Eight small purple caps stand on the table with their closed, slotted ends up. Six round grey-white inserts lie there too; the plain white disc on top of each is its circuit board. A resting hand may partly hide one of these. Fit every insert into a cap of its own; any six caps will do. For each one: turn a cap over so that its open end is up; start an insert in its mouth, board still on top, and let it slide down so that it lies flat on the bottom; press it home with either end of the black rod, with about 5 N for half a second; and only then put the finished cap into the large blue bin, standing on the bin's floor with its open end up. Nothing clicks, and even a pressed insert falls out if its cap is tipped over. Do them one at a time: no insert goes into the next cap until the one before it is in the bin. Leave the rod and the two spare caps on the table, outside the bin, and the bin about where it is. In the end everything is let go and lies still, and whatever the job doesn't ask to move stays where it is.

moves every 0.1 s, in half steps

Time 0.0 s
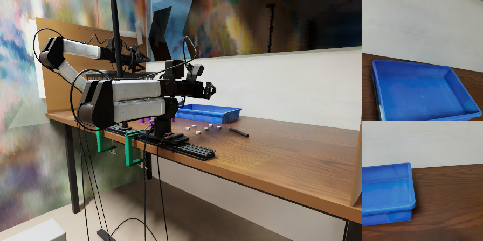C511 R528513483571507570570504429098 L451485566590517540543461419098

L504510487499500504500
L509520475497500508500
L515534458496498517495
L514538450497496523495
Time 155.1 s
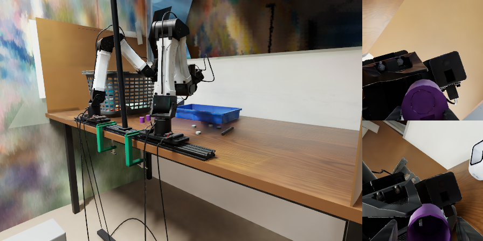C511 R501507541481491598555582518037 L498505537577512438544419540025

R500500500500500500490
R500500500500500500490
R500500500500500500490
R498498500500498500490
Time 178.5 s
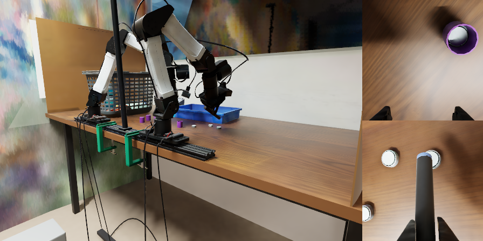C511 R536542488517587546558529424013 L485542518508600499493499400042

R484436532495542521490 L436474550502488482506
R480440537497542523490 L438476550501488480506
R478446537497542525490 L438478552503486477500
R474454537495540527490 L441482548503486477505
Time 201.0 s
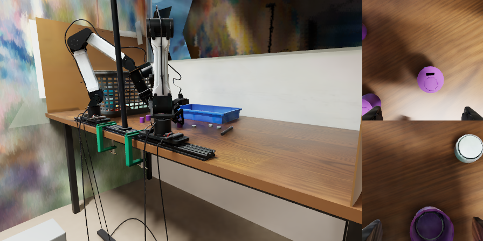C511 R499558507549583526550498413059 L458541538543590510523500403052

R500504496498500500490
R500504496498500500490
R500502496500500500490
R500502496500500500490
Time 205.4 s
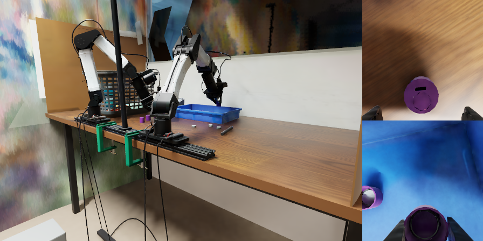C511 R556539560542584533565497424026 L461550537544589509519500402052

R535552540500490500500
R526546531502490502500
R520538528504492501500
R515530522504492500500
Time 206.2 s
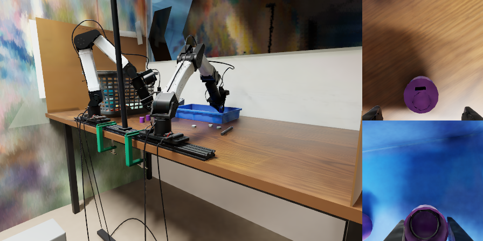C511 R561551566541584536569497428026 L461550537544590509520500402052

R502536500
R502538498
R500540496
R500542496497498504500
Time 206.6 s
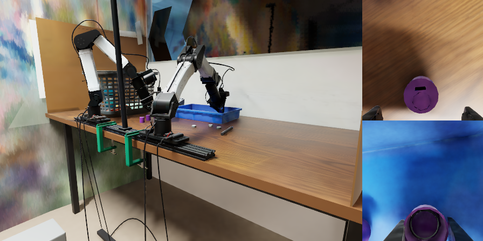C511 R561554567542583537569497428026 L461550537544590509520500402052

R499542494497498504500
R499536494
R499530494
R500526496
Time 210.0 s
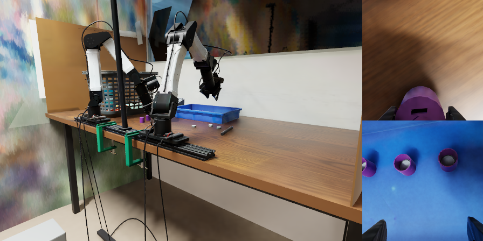C511 R545532554528579554575517436054 L463558537539592508519500402032

R449434466534492514500 L531428506504500485490
R448430472536492516500 L539408509494496481490
R448432474536490516500 L533406506482492484491
R443436467536490518500 L535408504468488486495
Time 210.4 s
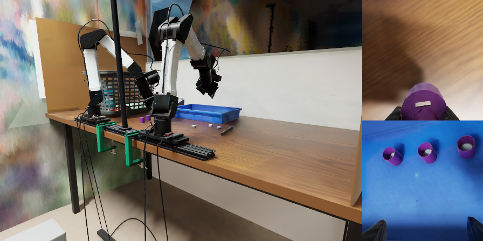C511 R537527547519570569575534444054 L464549538539592504522495402025

R441434467539490519500 L538408501460484485495
R441434465541488519500 L544412499456482485495
R441434465541488521500 L544418497452482488505
R439438463539486521500 L546426494448482490500
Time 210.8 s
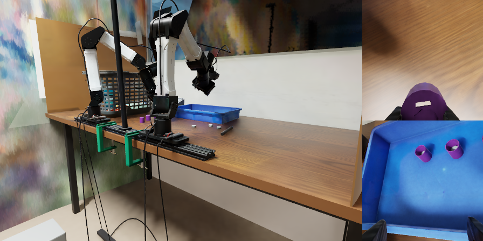C511 R531522543512558580575548454054 L468539538542590492529478407025

R437440466539486521500 L546434494446482491500
R437442464537486522500 L548434494446482491500
R437444462535486522500 L548432494445480493500
R441446465535486522500 L550432494445480493500
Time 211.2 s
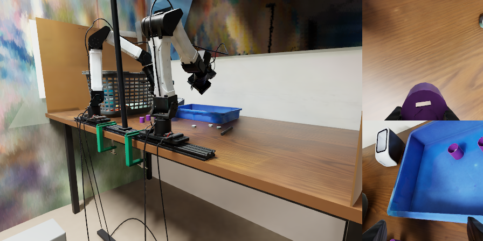C511 R522516537502540592572563471054 L475531538544585472539453421025

R444448469535484522500 L550434496443480493500
R448456472533484522500 L552432496442478491500
R450462474531486524500 L554428497442478491500
R453466478529486523500 L554426497442478491500
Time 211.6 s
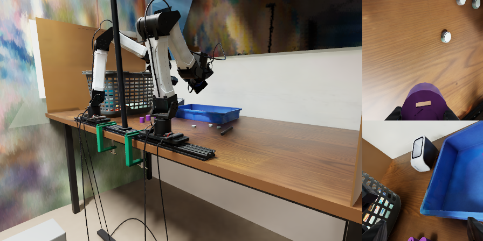C511 R516511534494524597569571487054 L481525538549576458546436438025

R457470481527486523500 L552426498440478491500
R462474487523488521500 L544434497441478493500
R467482490519488522500 L540438497439478494500
R471492494515490522500 L536444498441478493500
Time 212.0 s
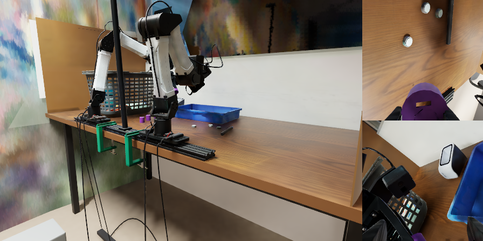C511 R511506531487505599565576504054 L489517538558560445550420465025

R473496497515490522500 L532446500441478493500
R478496501513490521500 L524452497439480496500
R476500503508490519500 L513464494437482500500
R474498505506490517500 L501480490434482506500
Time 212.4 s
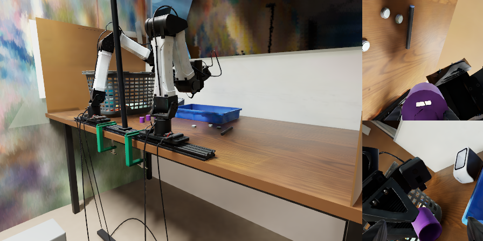C511 R509505531485495599559579513054 L496510539569541440544411490025

R473496507508492513500 L497482488433482508500
R477496509505492509500 L495478489433484510500
R479498511503494510500 L491472489433484510500
R481494510501496506500 L491468489435486510500
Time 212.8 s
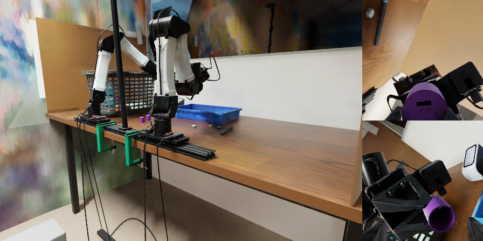C511 R507506532482492598556581517054 L499509539576522439539409515025

R481492512 L487468490435486514500
R487490510 L485474490448492519500
R493488509 L483484490460498521500
R497488508 L485486494478500515500
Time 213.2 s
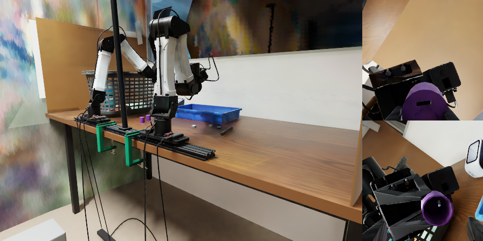C511 R505506533480492598555581518054 L499507538578513439542417537025

R497488506 L487484496489502505500
R497488506 L487484496494502501500
R497488506 L487482496
R499486506 L490484497
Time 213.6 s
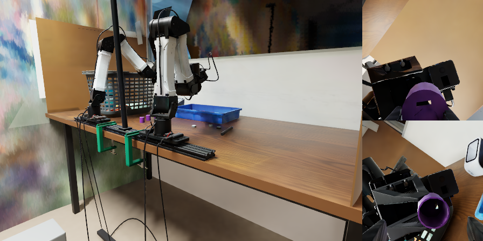C511 R505507533481493598554582517054 L498507537578513438545420540025

R499486504 L494484499
R500484504 L496490499
R500484502
R500486502
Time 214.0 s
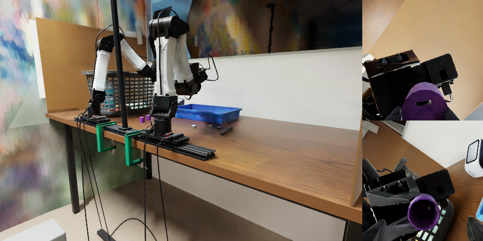C511 R505506534481492598554582517054 L498505537577512438544419539025

R500490500
R500496500
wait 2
R495500509
R490502517
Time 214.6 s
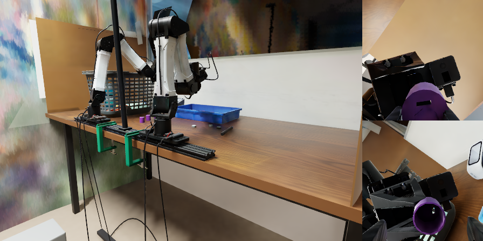C511 R504505534481491598555582518054 L498505537577512438544419539025

R489504524
R493512523
R497518521
R498522518
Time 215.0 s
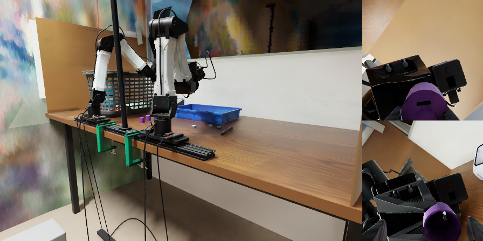C511 R502503537480490597554582520054 L498505537577512438544419539025

R500520516
R500520516
R498520516
R498520516
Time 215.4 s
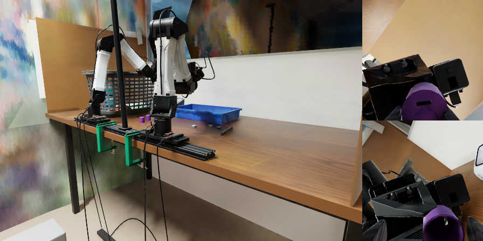C511 R500504540480490597554582520054 L498505537578512438544419539025

R501520512
R503518508
R503518506
R503518506
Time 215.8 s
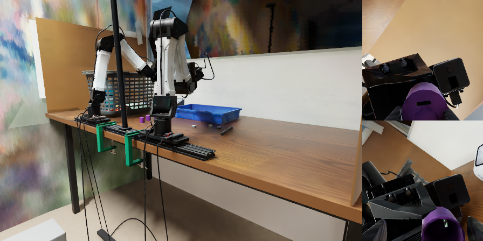C511 R500504540480490598554582519054 L498505537578512438544419539025

R503518506
R503520506
R500516504
R499508504
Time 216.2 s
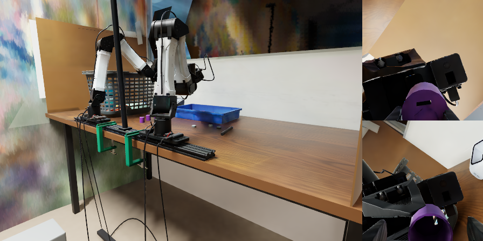C511 R501506541481492598554582518054 L497505537578512438544419539025

hold
hold
R500500502500500500495
R500500502500500500495
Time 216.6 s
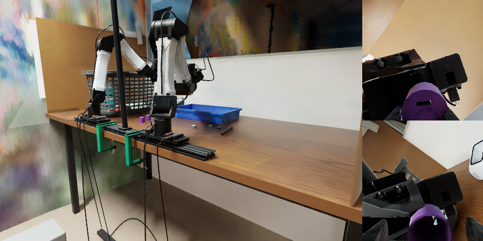C511 R501506541481492598555582518051 L497505537578512438544419539025

R500500500500500500490
R500502500500500500490
R500502500500500502490
R500502500500500502490
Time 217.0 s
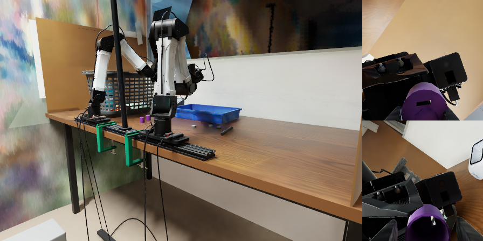C511 R501507541481492598555582517039 L497505537578512438544419539025

R500498500500500500490
R500498498500500500490
R500498498500500500490
R498498498500500500490
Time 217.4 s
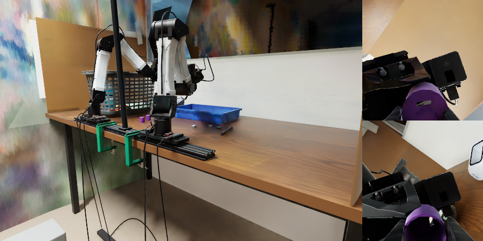C511 R501507541481492598555582517026 L497505537578512438544419539025

R498498498500500500490
R498498498500500500495
R498498498500500500495
R498498498500500500495
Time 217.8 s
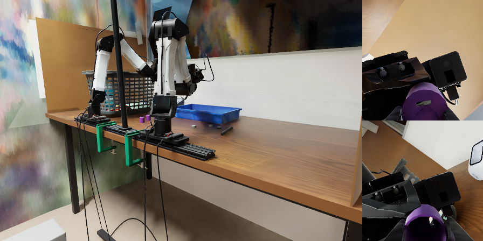C511 R501507541481492598555582517026 L497505537578512438544419539025

R498498498500500500505
L500504502500500502520
L500502502500500502520
L500502502500500502511
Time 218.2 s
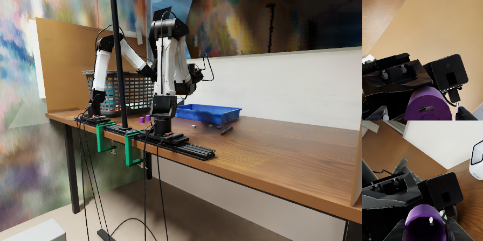C511 R500506541481492598555582518026 L497505537578512438544419539044

hold
R510502485494500499500 L492502515504502500500
R518502469489502495500 L483504528510504501500
R517508445484502488500 L475504529526510497500
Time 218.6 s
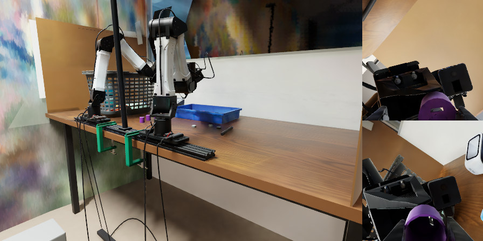C511 R500507540481496598554583514026 L495508539577516439549423542044

R519516429480502482500 L475498523543520487500
R507536427473500479500 L479496509557528475500
R495542430473498475500 L484502504566532467500
R486552435470498473500 L488518500569532471500
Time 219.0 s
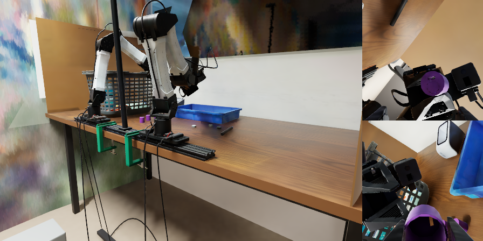C511 R503513527485517597559581495026 L488511540570531435556420522044

R484556439470498471500 L490534499568530477500
R485558445468500470500 L492542497566528482500
R488562449466502468500 L491546491563528488500
R490566453464504466500 L488544487560526493500
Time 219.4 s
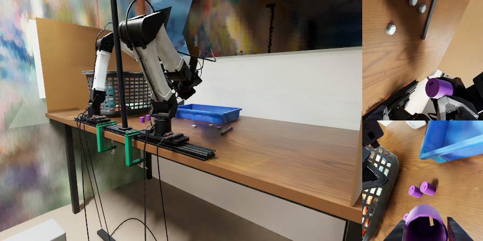C511 R499523517487539591567571479026 L484518541564547439553416490044

R489568457461504465500 L487540477558528497500
R491572461459506465500 L482538472556528499500
R496572464459508465500 L478538468556526499500
R502574466458510467500 L474542467555526501500
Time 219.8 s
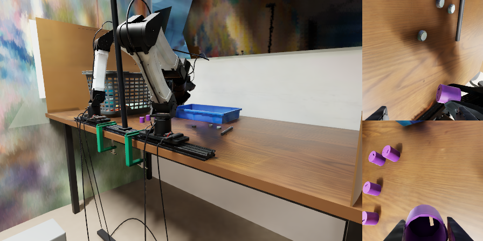C511 R494533510493559581576556466026 L481524538558561446550421464044

R506576467458512469500 L474544469555524503500
R511574472458512469500 L477542475555524503500
R513572476456512471500 L477542477555524503500
R516564480456514473500 L479538480553522503500
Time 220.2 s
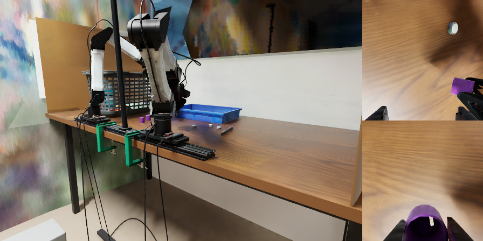C511 R492547503504579561582532453026 L477531534550577460544437436044

R519544490460514473500 L480534482553522505500
R520524501468514474500 L484528488553522505500
R519520508471514475500 L487524492555522505500
R519518508473514479500 L489522495555520503500
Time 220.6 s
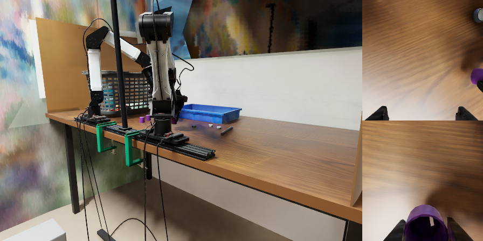C511 R492554501516589542584510447026 L474535532545586476536458417044

R517516506475514481500 L487520496553520505500
R515512508484512486500 L488518498553518505500
R513512508491510491500 L490518499553518505500
R511514509495508495500 L490516499553518503500
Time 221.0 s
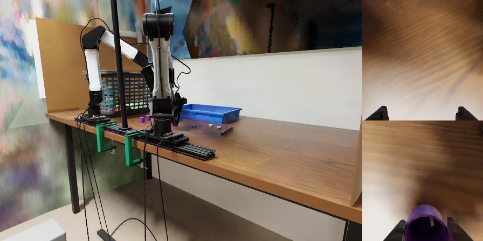C511 R494556500523592532583499444026 L473537531541591493527481406044

R507514507498506496500 L490514501553518503500
R505514509 L490510503539512503500
R503516510 L495504505525506503500
R503514506 L497502504512502500500
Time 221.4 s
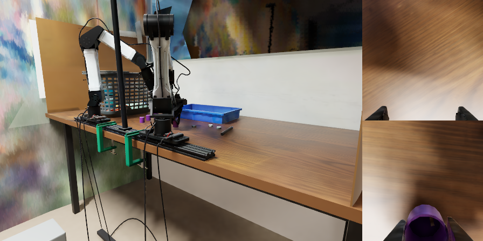C511 R494557501524591533583498444026 L472539532540592507522498402044

R504514500 L500500498506502499500
R504512500 L499500494
R504512498 L499500494
R504512498 L499500494
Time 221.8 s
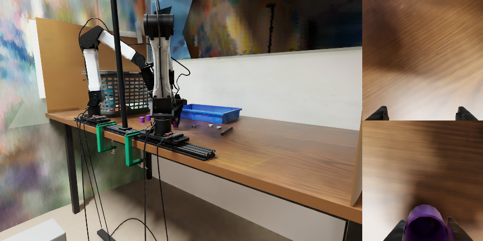C511 R494558502524591532583498444026 L472539532540591509521500402044

R504512498 L500500496
R504510498
R501506496
R502504498
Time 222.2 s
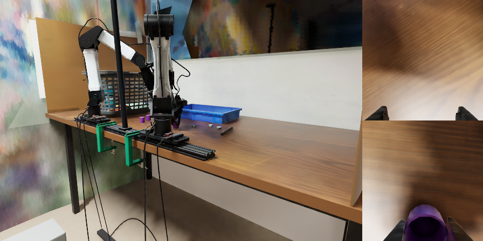C511 R495558502525592532582498442026 L471539532540591509521500402044

hold
hold
hold
hold
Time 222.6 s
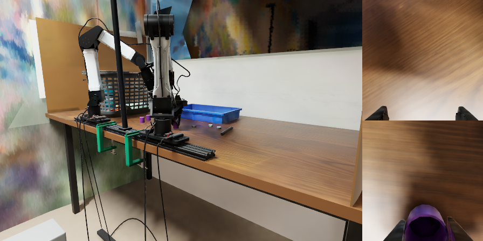C511 R495559502525592531581498442026 L471539532540591509521500402044

R500500498500500500529
R500500498500500500528
R500500498500500500515
hold
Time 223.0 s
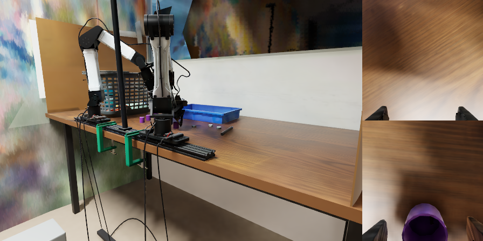C511 R495559501525592531581497442053 L471539532540591509521500402044

R500472512506500501500
R499444526512500500500
R500436532514500500500
R507414539516500500500
R514404531512500500500
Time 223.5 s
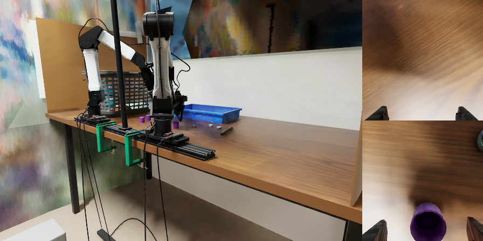C511 R495552502525591532581498442053 L471539532540591509521500402044

R513420527510500501500
R534440518512498499500
R554460499508496499500
R569470485506494497500
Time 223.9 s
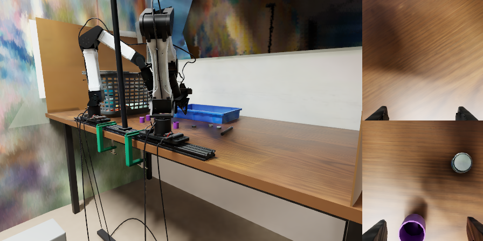C511 R502544503528589535579500439053 L471539532540591509521500402044

R568482477506488497500
R565498472505486495500 L515502490
R563506470505484495500 L530504482500502500500
R563508470507482493500 L553508473500504502500
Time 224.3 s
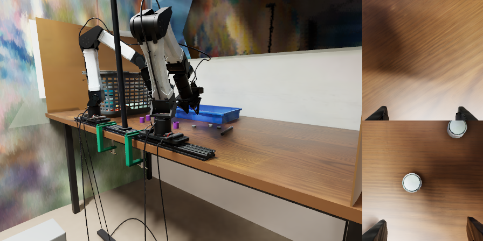C511 R516544498532587538578499437053 L473539529540591507518500402044

R561508472509480493500 L573510471
R561508472511478493500 L587506469500502500500
R559508474511478493500 L589502469500502500500
R558504479513478490500 L589504471500504500500
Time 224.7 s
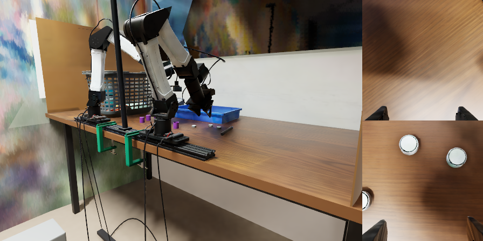C511 R530545492537582543578498437053 L484541523539592505513500401044

R556502483515476490500 L587506469500504500500
R555506485515478492500 L583510467500506504500
R553508485517476492500 L580514466500506504500
R545508490519476492500 L575516468500508504500
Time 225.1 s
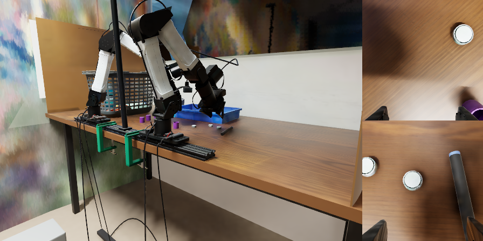C511 R543546488542575551579497439053 L497542517539592503508500400044

R539510491519478492500 L567520471501510506500
R528510497519478494500 L558522477501510506500
R522512499519480494500 L552524477499512504500
R514510502519480494500 L542524481499514506500
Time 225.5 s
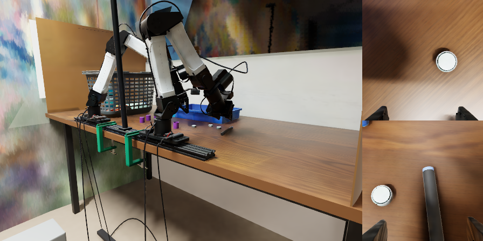C511 R551548486544568559581497442053 L505544514538592502503501400044

R508512501519482494500 L536524483499514506500
R504512503517484494500 L530526484499514506500
R500512504516486496500 L526526485499514506500
R497512504514486496500 L520526485497514506500
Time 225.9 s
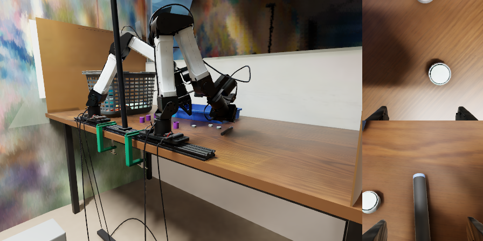C511 R554550485546561565583497444053 L508546513537593500498501400044

R494510503514488496500 L519526488497514504500
R492512503512488499500 L517526490497510504500
R492514503510490501500 L517528492499508504500
R492514503508490501500 L517528494498506502500
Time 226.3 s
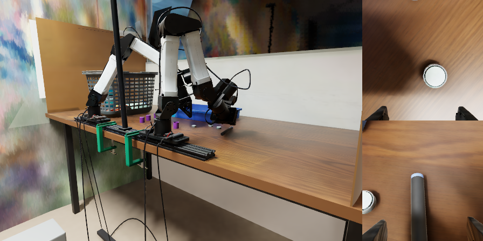C511 R555552485546556569584498446053 L509549512535594498492501400044

R492514503506492501500 L517528494
R490508503504492501500 L515522494
R492502503504492501500 L511522495
R494498503504492500500 L509520495
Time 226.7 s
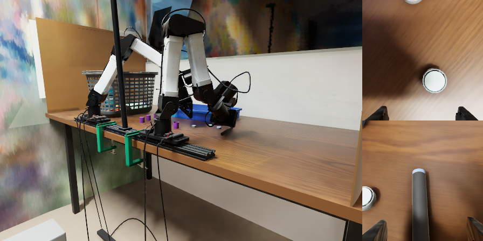C511 R555554485545556569584498446053 L510549512536593498491501400044

R494496503504494500500 L509520495
R494496503504494500500 L509520495
R494496503504494500500 L509520495
R496496502504494500500 L510514497
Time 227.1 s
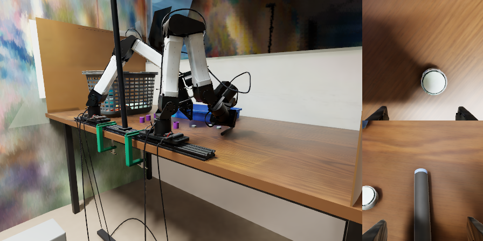C511 R554554485544556570585499447053 L510552511534594498491501400044

R496498502 L510502497
L508494499
L504496500
hold
